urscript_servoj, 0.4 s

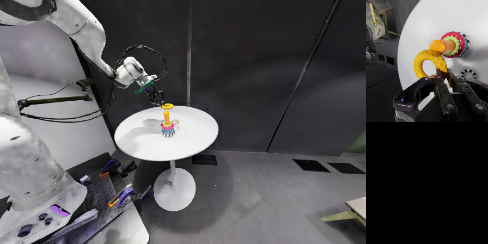R joints 18 12 7 -117 -44 128 13, 598 156 226, 34 -43 -84, -55 63 -55, 14. Camera 192 -485 498, 61 63 -49, 72 -70 -1
servoj([0.3070, 0.2009, 0.1249, -2.0404, -0.7724, 2.2380, 0.2296])
rq_move(213)

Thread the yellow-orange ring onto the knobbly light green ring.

servoj([0.2969, 0.0833, 0.1095, -2.1997, -0.8324, 2.3056, 0.2855])
rq_move(255)
